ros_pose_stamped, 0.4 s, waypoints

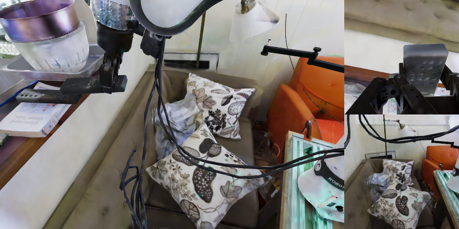R 649 169 706, 31 6 -95, -40 91 -7, 52. Camera 316 479 989, 32 -66 -68, -90 -44 0
pose: {position: {x: 0.6492, y: 0.1692, z: 0.7060}, orientation: {x: -0.210, y: 0.965, z: -0.004, w: 0.158}}
gripper: {position: 0.0524}

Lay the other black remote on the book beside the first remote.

pose: {position: {x: 0.7441, y: 0.2769, z: 0.7112}, orientation: {x: -0.183, y: 0.966, z: 0.035, w: 0.180}}
gripper: {position: 0.0128}
